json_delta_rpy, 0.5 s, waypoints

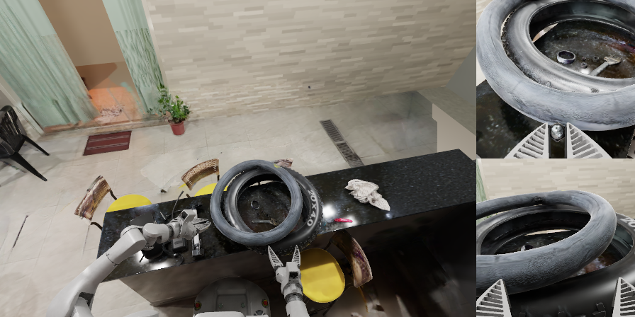R 359 -264 156, 94 -1 -35, -1 -100 0, 119. L 489 103 174, 48 -55 -68, -73 -68 4, 16. Camera -57 -53 1269, 67 -1 -75, -2 -100 -1

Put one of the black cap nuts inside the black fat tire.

{"left": {"position": {"x": 50.8, "y": -92.3, "z": 14.1}, "rotation": {"roll": -1.6, "pitch": -4.5, "yaw": -12.2}, "grip": 0.00}}
